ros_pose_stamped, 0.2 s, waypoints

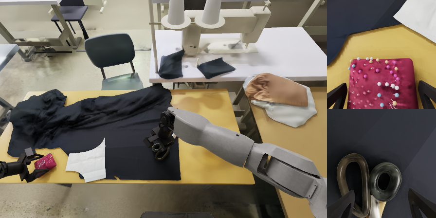R 465 104 42, -22 26 -94, 78 62 -1, 67. L 370 678 29, 40 -48 -79, -77 -64 0, 88. Base. Head 0 58. Camera 158 58 834, 55 3 -83, 1 -100 -3
right_pose: {position: {x: 0.4654, y: 0.1040, z: 0.0422}, orientation: {x: -0.430, y: -0.886, z: -0.073, w: 0.157}}
right_gripper: {position: 0.0674}
left_pose: {position: {x: 0.3700, y: 0.6782, z: 0.0293}, orientation: {x: 0.856, y: -0.399, z: 0.296, w: 0.140}}
left_gripper: {position: 0.0882}
base: {forward: 0.0000, left: 0.0000, turn_left: 0.000}
head: {pan: 0.000, tilt: 1.011}

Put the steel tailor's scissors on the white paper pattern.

right_pose: {position: {x: 0.4655, y: 0.1052, z: 0.0380}, orientation: {x: -0.431, y: -0.886, z: -0.074, w: 0.157}}
right_gripper: {position: 0.0683}
left_pose: {position: {x: 0.3700, y: 0.6782, z: 0.0293}, orientation: {x: 0.856, y: -0.400, z: 0.296, w: 0.140}}
left_gripper: {position: 0.0897}
base: {forward: 0.0000, left: 0.0000, turn_left: 0.001}
